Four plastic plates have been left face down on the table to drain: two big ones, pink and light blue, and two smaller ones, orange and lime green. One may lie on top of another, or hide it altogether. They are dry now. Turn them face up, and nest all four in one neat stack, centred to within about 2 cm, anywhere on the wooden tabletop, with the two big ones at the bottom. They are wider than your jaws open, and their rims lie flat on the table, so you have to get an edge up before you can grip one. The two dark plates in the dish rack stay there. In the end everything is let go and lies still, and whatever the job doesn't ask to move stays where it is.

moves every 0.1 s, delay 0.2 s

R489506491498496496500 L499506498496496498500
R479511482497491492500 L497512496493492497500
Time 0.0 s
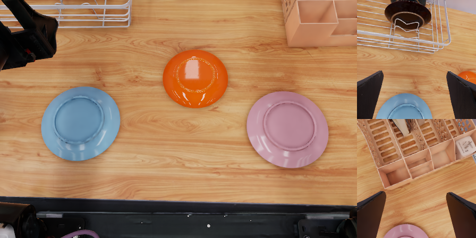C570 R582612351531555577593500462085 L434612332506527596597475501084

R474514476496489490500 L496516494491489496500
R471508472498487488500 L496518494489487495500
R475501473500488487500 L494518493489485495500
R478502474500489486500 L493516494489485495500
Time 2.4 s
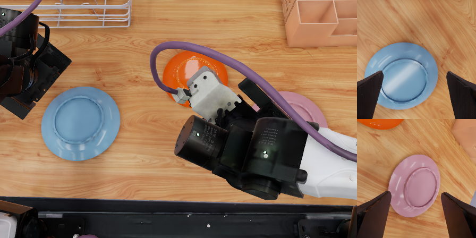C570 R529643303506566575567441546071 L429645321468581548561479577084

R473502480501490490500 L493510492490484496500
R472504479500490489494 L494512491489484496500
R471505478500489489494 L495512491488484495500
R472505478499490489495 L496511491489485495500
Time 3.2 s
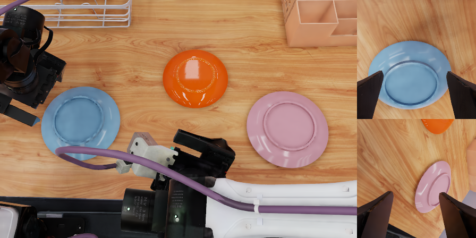C570 R512651289502568573540433562065 L426655317464591523537492592084

R472509474496487487495 L500500495495493498500
R474508476496487487500 L501495496497496499500
R482504483497490490500 L500494498498497499500
R487501486498491490500 L500495498
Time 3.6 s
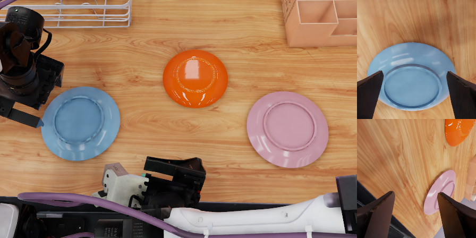C570 R502656281500571571526432568061 L425659316467594512527498596084

R490500488499492491500 L500495497
R488500488499493492500 L499496497
R489501488499493492500 L499498497
R491499490499494493500 L499500498
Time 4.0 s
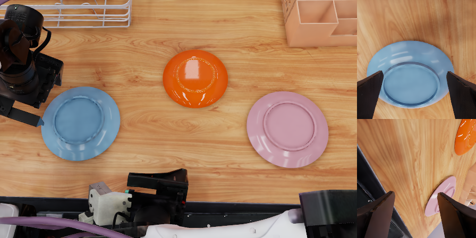C570 R496660275499573568514433573061 L425658316467594511525498597084

R493498492500495493500
R494497493500495494500
R494497493500495494500
R495498493500495494500
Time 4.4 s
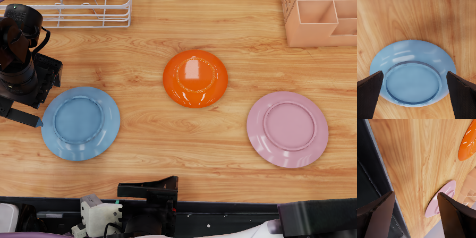C570 R493661272499574567507433574061 L425658315467594509524499597084

R495497494500496495500
R497496496500497496500
R499495498501498496500
R500494499501498497500
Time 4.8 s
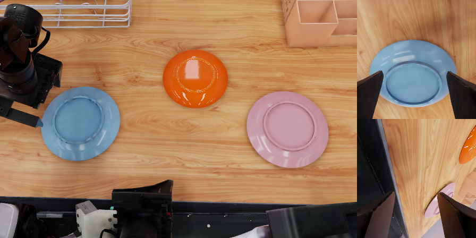C570 R491663270499575566503434575061 L425658315467594509524500597084

R500494499501498497500
R500494499501498497500
R500495499501499497500
R500496499
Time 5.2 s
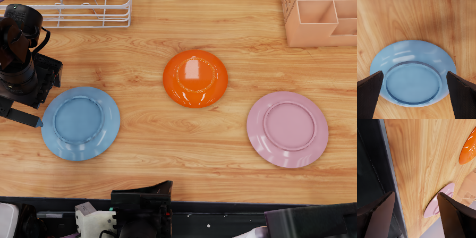C570 R491662270499575566502434575061 L425658315467594509524500597084

R501498500
R502500501
hold
hold
